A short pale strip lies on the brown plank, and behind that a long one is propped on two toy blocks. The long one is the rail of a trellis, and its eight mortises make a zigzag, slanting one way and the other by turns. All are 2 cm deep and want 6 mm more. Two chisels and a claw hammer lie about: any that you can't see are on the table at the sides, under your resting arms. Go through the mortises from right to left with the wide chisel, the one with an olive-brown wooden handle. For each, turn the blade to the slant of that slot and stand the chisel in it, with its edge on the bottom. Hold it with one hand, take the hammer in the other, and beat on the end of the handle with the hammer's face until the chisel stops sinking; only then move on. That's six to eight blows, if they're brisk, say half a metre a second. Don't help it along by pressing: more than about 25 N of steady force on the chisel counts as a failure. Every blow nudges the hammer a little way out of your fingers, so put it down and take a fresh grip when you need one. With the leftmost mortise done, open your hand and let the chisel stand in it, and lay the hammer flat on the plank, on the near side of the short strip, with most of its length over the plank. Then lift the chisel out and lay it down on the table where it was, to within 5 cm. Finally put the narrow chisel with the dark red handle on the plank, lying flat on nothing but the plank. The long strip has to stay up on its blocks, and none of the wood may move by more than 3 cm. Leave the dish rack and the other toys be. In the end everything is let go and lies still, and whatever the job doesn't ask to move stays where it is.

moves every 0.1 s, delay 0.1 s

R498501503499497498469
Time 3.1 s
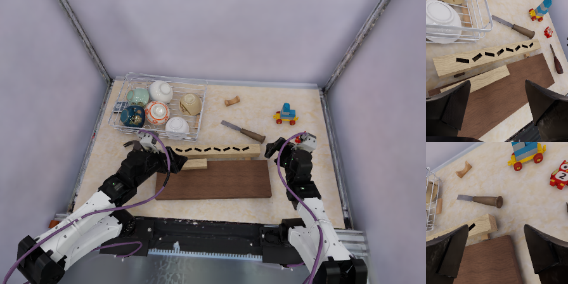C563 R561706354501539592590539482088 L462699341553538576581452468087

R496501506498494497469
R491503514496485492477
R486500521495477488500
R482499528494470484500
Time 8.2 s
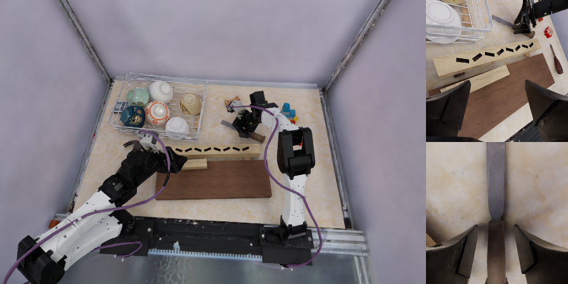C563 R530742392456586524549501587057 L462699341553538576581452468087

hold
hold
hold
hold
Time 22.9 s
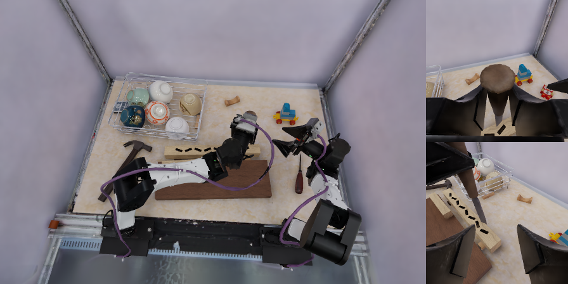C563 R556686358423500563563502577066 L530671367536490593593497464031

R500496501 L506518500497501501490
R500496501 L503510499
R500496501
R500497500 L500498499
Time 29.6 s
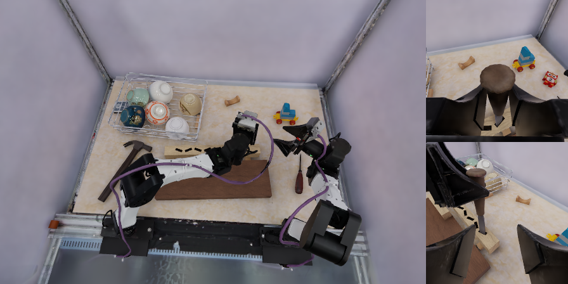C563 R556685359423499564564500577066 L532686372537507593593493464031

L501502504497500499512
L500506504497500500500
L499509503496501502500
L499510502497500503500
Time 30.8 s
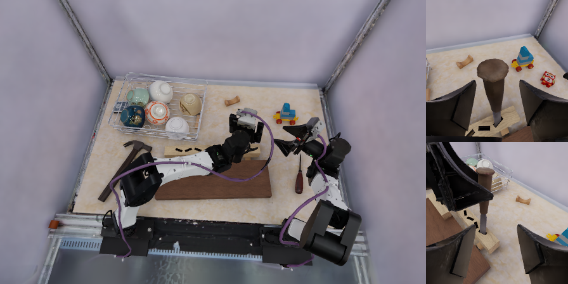C563 R556685359423499564564500577066 L532686373538509592593491463069

L481497453
L471488440
L464478438502498496500
L446482460502497496483
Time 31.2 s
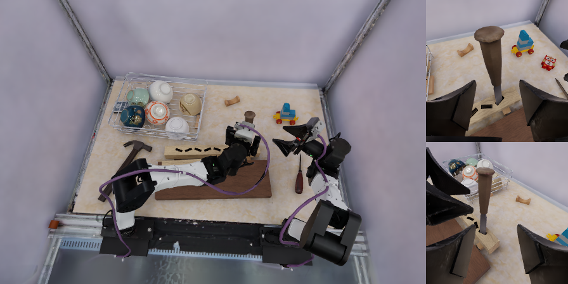C563 R556685359423499564564500577066 L526689357541513590591495460069

L432492481501496498483
L420506501499496501487
L415514512498496503500
L415516513497499503500
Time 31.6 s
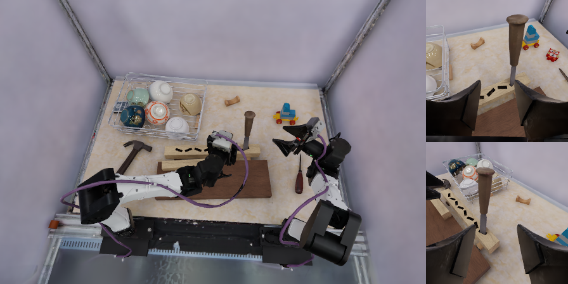C563 R556685359423499564564500577066 L504688354537514592593495463053

L418519508497502504500
L421522502496504505500
L423524499496505507500
L424528496495506508500
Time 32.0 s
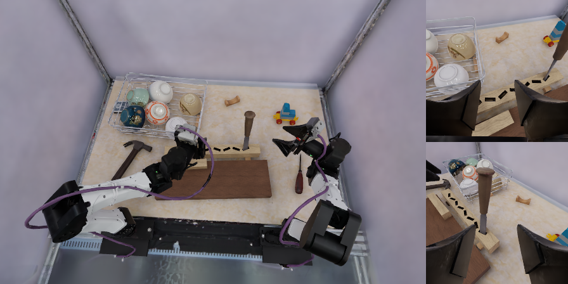C563 R556685359423499564564500577066 L476691359534517593594494467053

L425531494494507509500
L426533491494508510500
L428535488493510510500
L431537485493511509500
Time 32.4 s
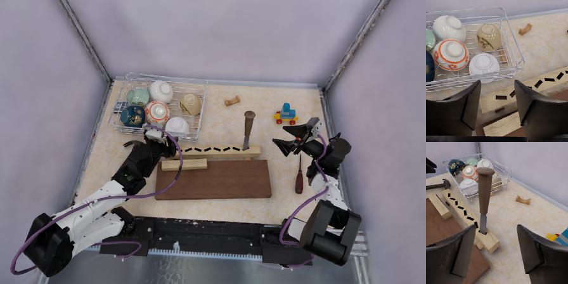C563 R556685359423499564564500577066 L447696361530521593595496470053

L434539483492512508500
L438540481492514507500
L441539481492516506500
L453544484494517505500
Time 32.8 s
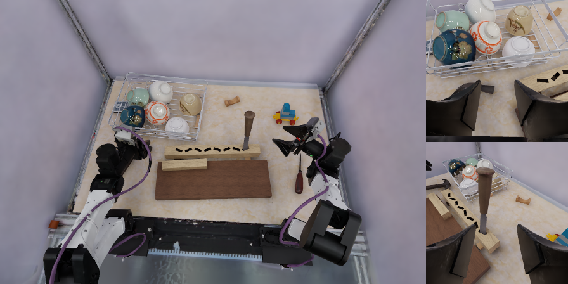C563 R556685359423499564564500577066 L419703359526528593596499474053

L465549489496517504500
L483557497497517503500
L492557503502515503500
L497541507506512504500
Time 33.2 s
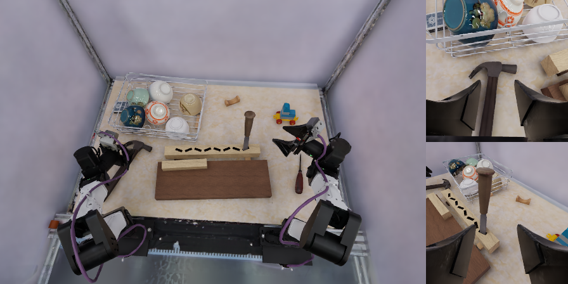C563 R556685359423499564564500577066 L407722357534538586594493466053

L497524509510508506500
L498503509511506507500
L499495506511505507500
L501495502507504506500
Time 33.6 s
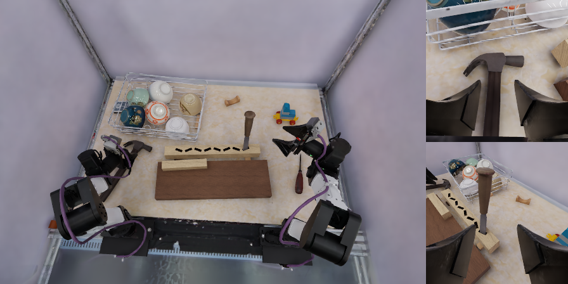C563 R556685359423499564564500577066 L406729359537536586592494462053

L502499499505503504500
L503503497502503503500
L503503496502503502500
L503505496
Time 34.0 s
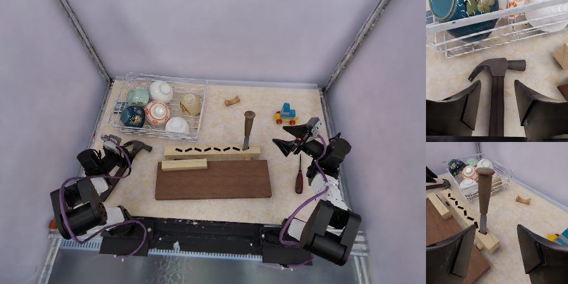C563 R556685359423499564564500577066 L406727360538533587592500460053

L502504496
L501503498
hold
hold
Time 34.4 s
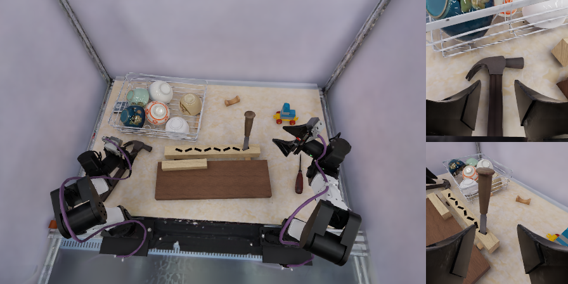C563 R556685359423499564564500577066 L406728359539532586591501459053

hold
hold
R490500505498497500500 L500507502
R480500509495493500500 L500512504
R460500518489484500500 L501524508499501500500
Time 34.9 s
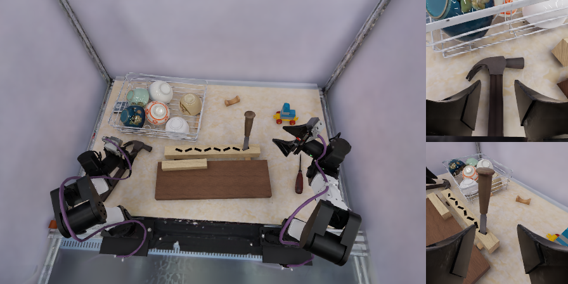C563 R556685359422500563563501578066 L406729360539533586591500459053

R444500527484478500500 L501529511500502500500
R440504529482478500500 L501527514502502501500
R441510525481481500500 L502520515504501502500
R452514518485489500500 L501506516507501504500
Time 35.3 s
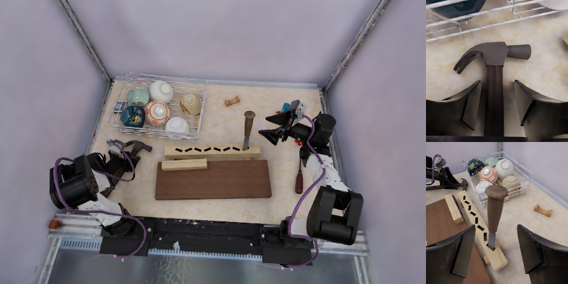C563 R537684369409505542542511590066 L406740361541534585590498457053

R459511515490495500500 L501507511503499502500
R470507511494499500500 L500507506
R477501511497501500500 L499509504497497499500
R487496511 L499509502496497499500
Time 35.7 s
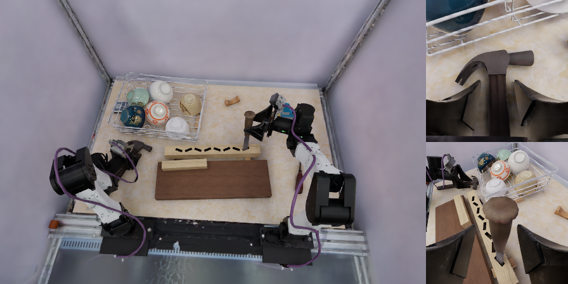C563 R527688371407509536537520591066 L407740364542529586589503455053

R493493510 L499509501495497499500
R496493508 L499509501495497499500
R496493507 L499509501494497498500
R496493506 L499509500495497498500
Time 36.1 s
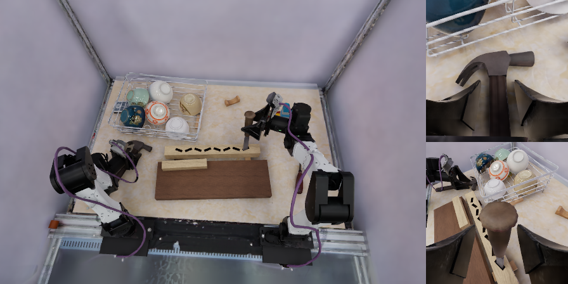C563 R526688372408510537539520590066 L407740364542529586589504455053

R496493505 L499509499495497498500
R496494504 L499509497495498498500
R497497502 L500508497496498499500
L500508497496498499500
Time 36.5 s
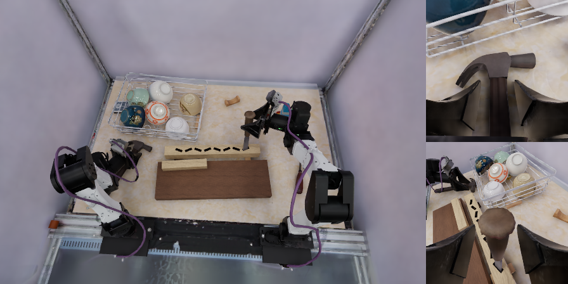C563 R525687373408509537538518590066 L407740365542529586590502456053

L500508497496499500500
L500508496496499500500
L500508496496499500500
L499507496497499500500
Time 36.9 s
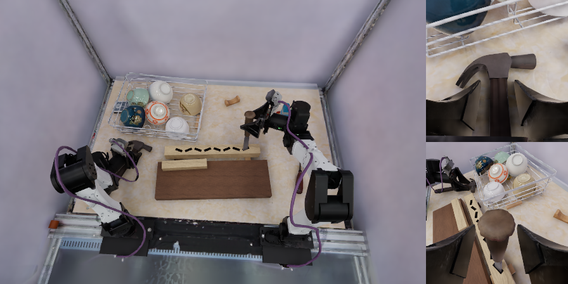C563 R525687374408509537538519590066 L407740365542530586590502456053

L499507497497499500500
L499507497497499500500
L499507496497499500500
L499507496497499500500
L499507497497499500500
R500500500500500500460 L499507497497499500460
R500500500500500500460 L499507497497499500460
R500500500500500500460 L498507497497498501460
R500500500500500500470 L497506497498498501474
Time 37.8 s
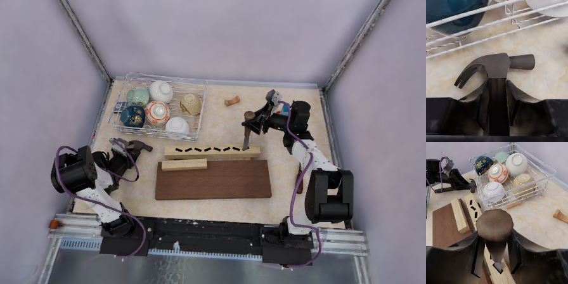C563 R525687374408509538539519590031 L408740365543530585589501455027

R500500499500500500470 L497506497498498501473
R500500499500500500470 L496506497498498501473
L496506497498498501490
L497506497498498501490
L497506497498498501490
L497506497498498501490
L497506497498498501490
L497506497498498501490
L497506497498498501490
L497506497498498501490
L497506497498498501490
L497506497498498501490
L497506497498498501490
L497506497498498501490
L497506497498498501490
L497498494498498501490
R500500498501500500490 L497491491498498501490
R501499495503500500490 L500469485498498501490
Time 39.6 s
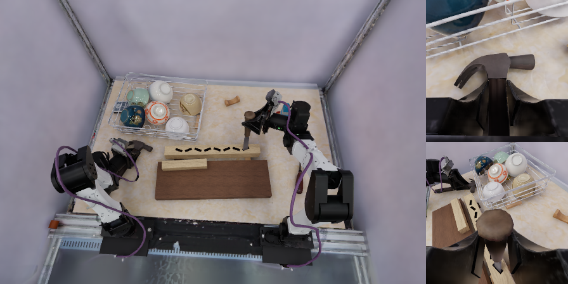C563 R525687374408509538539519590031 L408740365542531585590501456027

R501499493504500501490 L504447479
R502498491505500501490 L510425479
R502498491505500501490 L516403487508504501490
R502498491505500501490 L525396500516509506490
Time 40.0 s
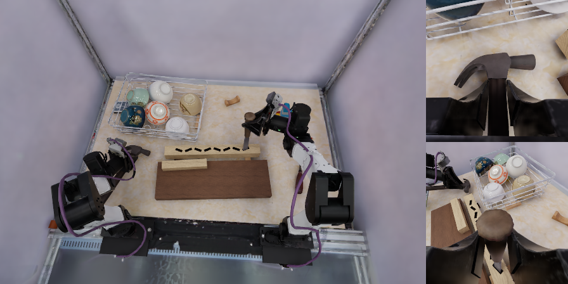C563 R525686372408507538539514591031 L408730355536542583593494463027

R503498491505500501490 L532396509520512509490
R503498491506500502490 L547402518528518515490
R504498491505500502490 L556406523534521519490
R503498491506500502490 L560402529541522523490
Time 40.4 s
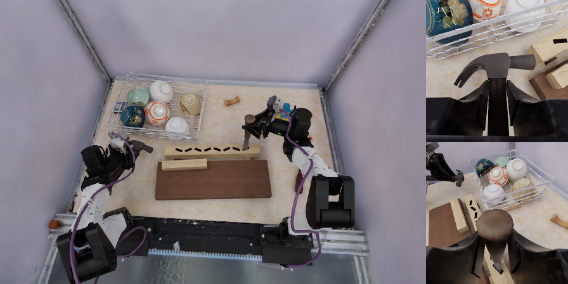C563 R525686369408504539539509592031 L420715353542544580588503452027

R503499490505499501490 L560392535548522525490
R503499490505499501490 L559378541555521525490
R503499490505499501490 L559367543560521523490
R504499490505499501490 L562361543563521520490
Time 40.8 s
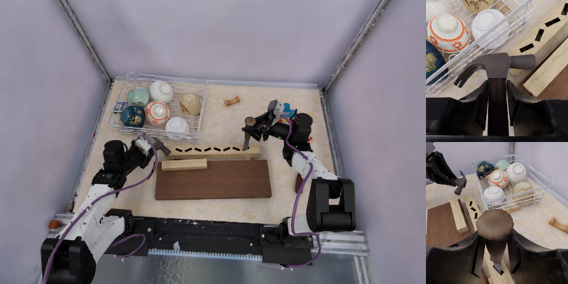C563 R525686367408501539539505592031 L440708355553544573567531433027

R504499490505499502490 L564357542564521517490
R504499491504499501490 L567352540566521514490
R503499493503499501490 L570347537566522511490
R502500495 L572341534567522508490
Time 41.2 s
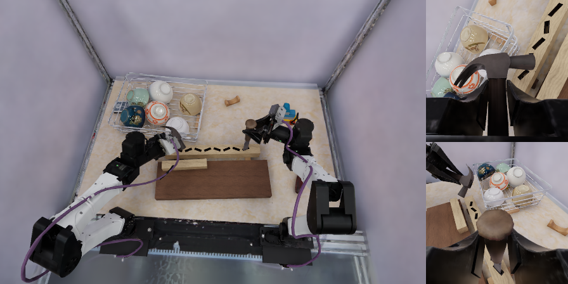C563 R525685365408498539539501592031 L458698360561542567536561429027

R502500497 L574337530567523506490
R502500498 L575335525567524504490
R502500498 L575335520566525502490
R502500498 L574340512563524500490
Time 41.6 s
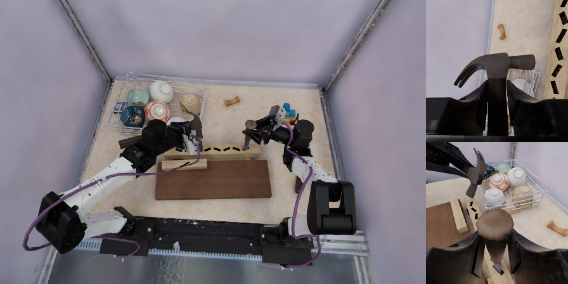C563 R525685364408498538538500592031 L480682367571536560504584446027

R502500498 L573346506559523498490
R502500499 L571367495552519494490
R502500499 L569385488545515490490
L553400486538510485490
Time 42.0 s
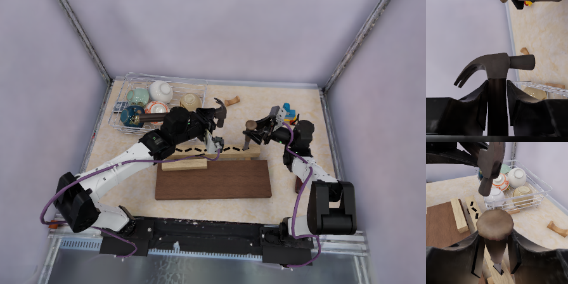C563 R525685364407498538538499593031 L502671368579533552480593470027

L539404488532506480490
L520395496530503475490
L508383502530501471490
L503376504530501469490
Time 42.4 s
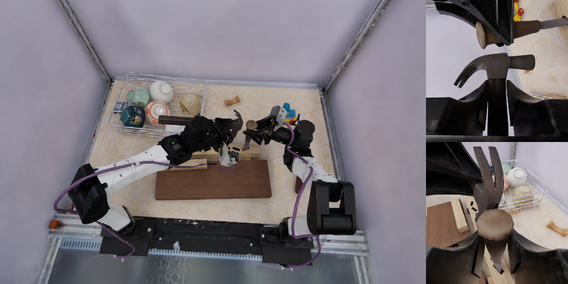C563 R526685364408498538538500593031 L512679363578540547469591474027

L503375503529502468490
L505375502529503468490
L505375501529504468490
L505378501528504468490
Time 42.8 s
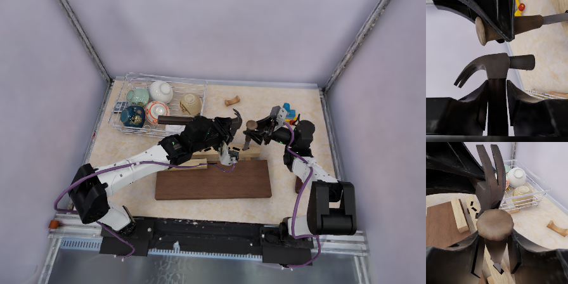C563 R526685364408498538538500592031 L512676364578538549470592476027

L504386500527503469490
L501400499524502472490
L500417499521501476490
L502437501517501481490
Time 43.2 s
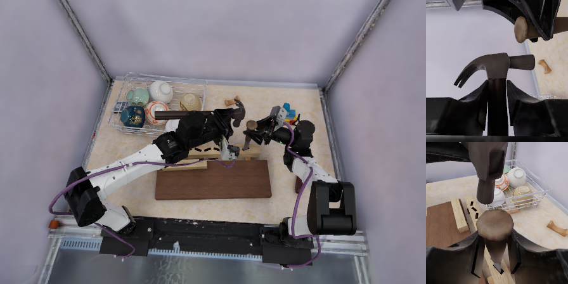C563 R526685364408498538538500592031 L512659363584521550483598487027

L503456504513500485490
L504470505510500488490
L504477505508499490490
L504479505507499491490
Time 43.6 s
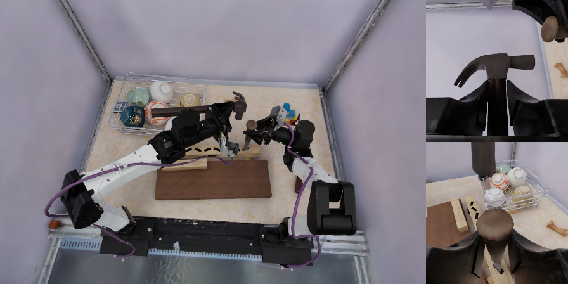C563 R526685364408498538538500592031 L512652363585512551490599493027

L504483504506500492490
L503488504505500494490
L503492503504500495490
L503496503502500497490
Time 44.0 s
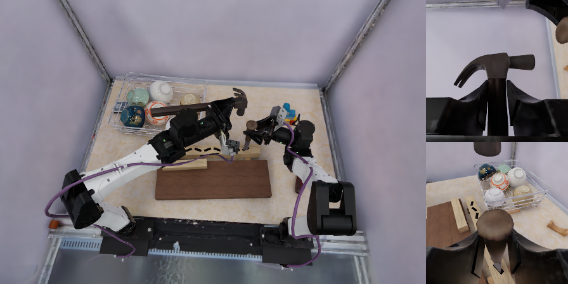C563 R526685364408498538538500592031 L513647364586505551496600497027

L502500502
L501503501
hold
hold
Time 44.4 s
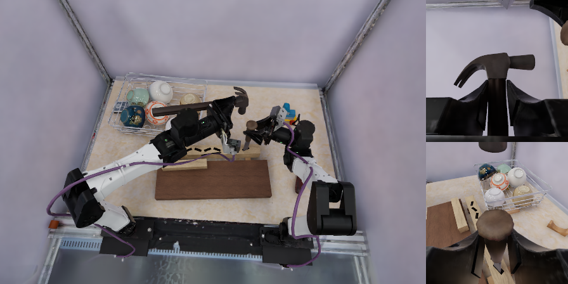C563 R526685364408498538538500592031 L513648365586505551496600498027

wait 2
R500501501 L518488496499503498490
R500502501 L536477491499507497490
R500502501 L535477492499507497490
R500502501 L526479490499506497490
R500502501 L510487490499503498490
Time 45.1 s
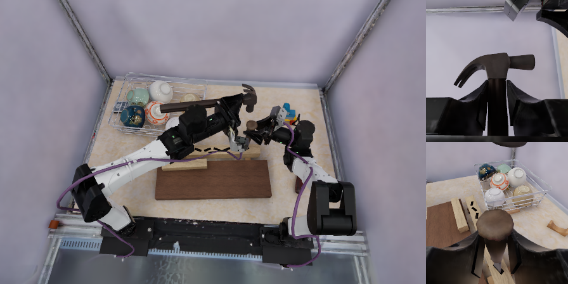C563 R526685364408498538538500592031 L521645365588503548497600498027

R500502501 L502490494
R500502501 L500489496
R500502501 L500489497
R500502501 L500546498
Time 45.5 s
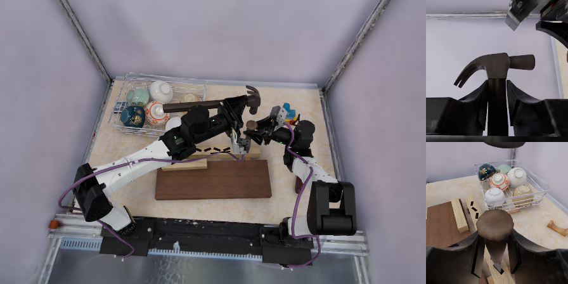C563 R526685364408498538538500592031 L522645363589504546497600496027

R500502501 L501604498
R500503502 L500547498
R500504502499500500490 L500466498498500502490
R500500500 L500500500500500500490
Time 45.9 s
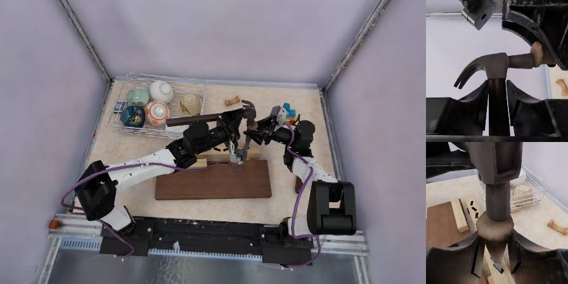C563 R526686364408498539539501592031 L522660364588506547496600495027

R500500500 L500500500500500500490
L498535497
L503546502493500510490
L502529501496500506490
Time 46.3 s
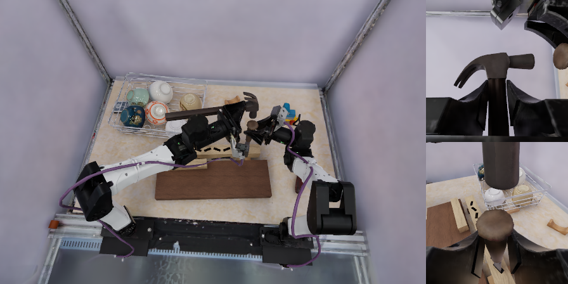C563 R526686364408498539539501592031 L523655364588502547500600497027

R500501501 L500495497497501505490
R499503501 L499469495496501507490
R499503501 L499469495497501506490
R499503501 L498471495
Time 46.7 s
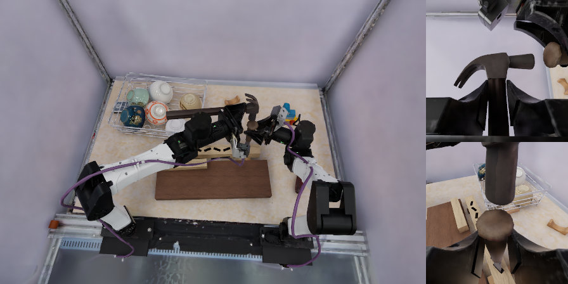C563 R526686364408498539539501592031 L523653364588507547495600493027

R500503501 L498548495
R500503501 L499625496498501505490
R500503502 L498565496497501505490
R500504502499500500490 L499472497497501505490
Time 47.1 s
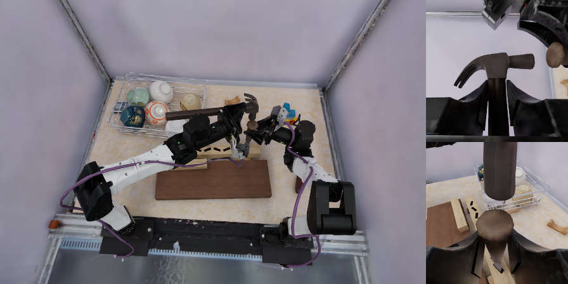C563 R526686364408498539539502592031 L522662363588503547499600497027

R499502501 L501442498496501506490
R499502502 L499450496498501503490
R499502502 L497540495
R500502502 L498635496496501507490
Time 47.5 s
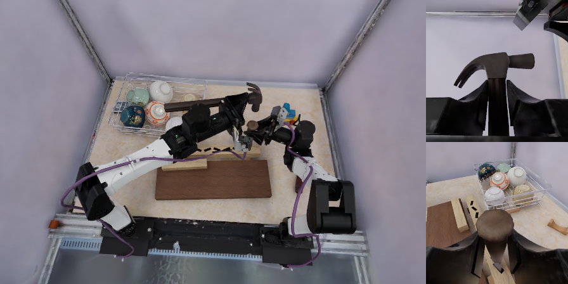C563 R526686364408498538538501592031 L522641364588499547502600498027

R500503502 L500583497494501509490
R500504503 L501488498495501508490
L501442498496501505490
L498451496498501503490
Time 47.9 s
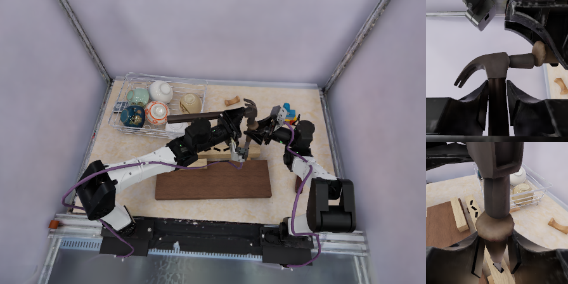C563 R526687365408498538538502592031 L523653364588508547495600494027

L496540495
L497632496496501507490
R500501501 L499580497494501509490
R500502501 L501487498494501508490
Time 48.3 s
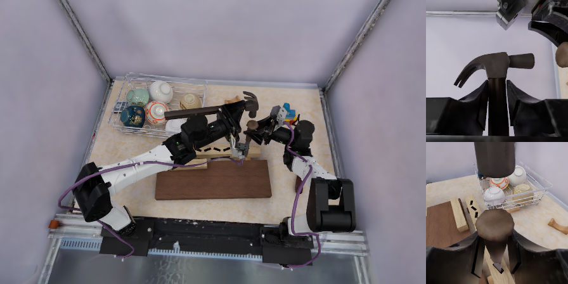C563 R526688365408498539539503592031 L521663363588503548499600497028

L502441498496502505490
L498451496498502503490
L496540494
L497631495495502507490
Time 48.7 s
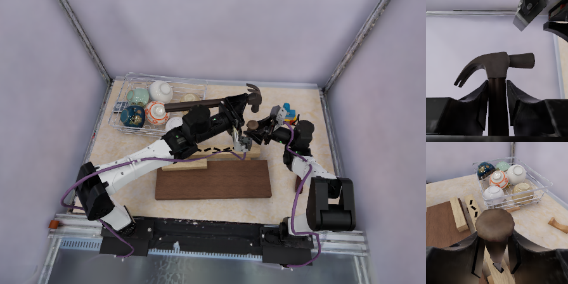C563 R526688365408498539539503592031 L522643364588499547502600498027

L499579497494502508490
L501486498494501508490
R499496498 L502441498496502505490
R499497498 L498452496497501503490
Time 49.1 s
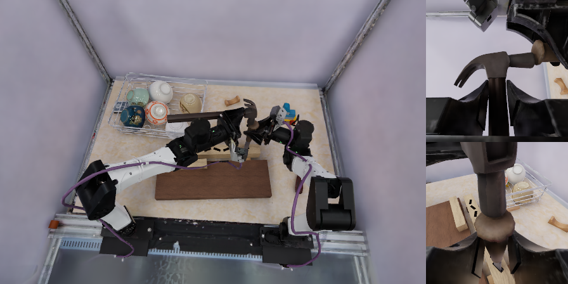C563 R526688365408499539539503592031 L523654365588507547495600494027

R500497499 L495540495
R500497499 L496631496495501507490
R500497499 L499579498494501509490
R500497499 L500486499494501508490
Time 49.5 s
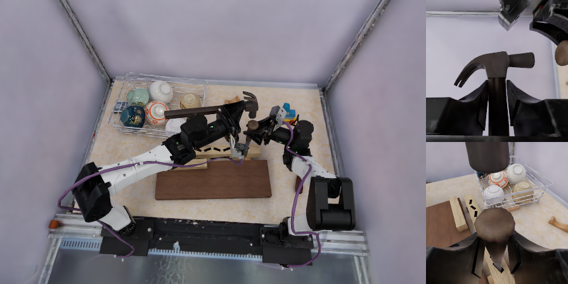C563 R526688365408499539539503592031 L521658363588501547500600498028

R499497498 L501442498496502505490
R500497498 L498452496498501503490
R500497499 L495540495
R500497499 L497630496495501507490
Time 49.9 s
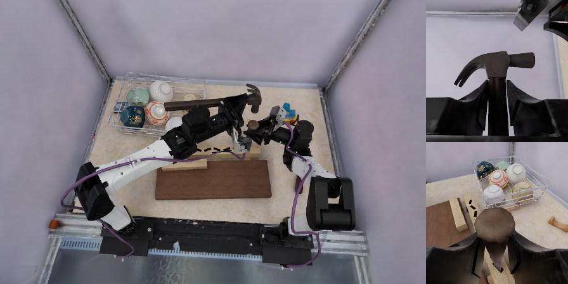C563 R526688365408499539539503592031 L522644364588501547501600498027

R500497499 L499594498494501508490
R500497499 L500518500494501508490
R499494499 L501465499495502506490
R499495499 L499461498496502505490
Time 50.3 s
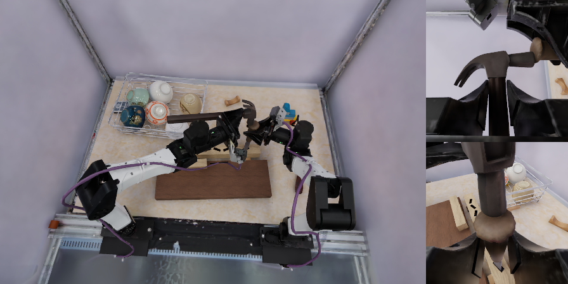C563 R526689365408499539539503592031 L522660364588507547495600494027

R500494500 L496467495
R500494500 L495480494498502503490
R500494501 L494486493498501503490
R500495501 L494483493
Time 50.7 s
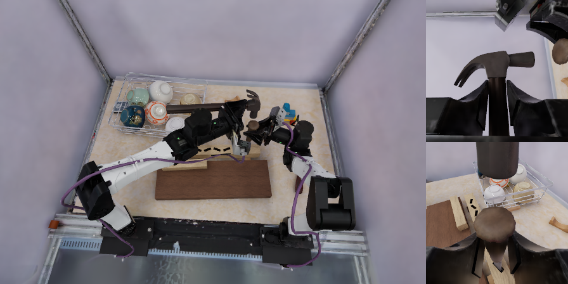C563 R526689365408499538538503592031 L523653365588509547493600493027

R500495501 L494480494
R500495501 L493478495
R500495501 L493479495
R500495501 L494481495
